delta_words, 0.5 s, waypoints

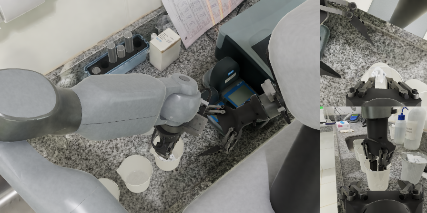R 87 931 420, -85 44 -28, -30 1 95, 89. L 21 972 398, -1 100 0, -45 0 -89, 25. Camera 1016, 0 87 49, 100 0 0

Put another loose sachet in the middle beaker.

R right 0 open 1 L left 7 up 90 away 18 cw 17 close 1
